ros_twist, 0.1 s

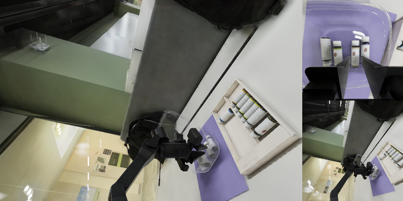R 540 75 46, 22 -2 -97, 23 -97 8, 28. Camera 195 -382 390, 78 61 -13, 5 -28 -96

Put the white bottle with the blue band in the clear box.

twist: {linear: {x: -0.002, y: -0.013, z: 0.143}, angular: {x: 0.03, y: -0.02, z: -0.15}}
gripper: {position: 0.029}
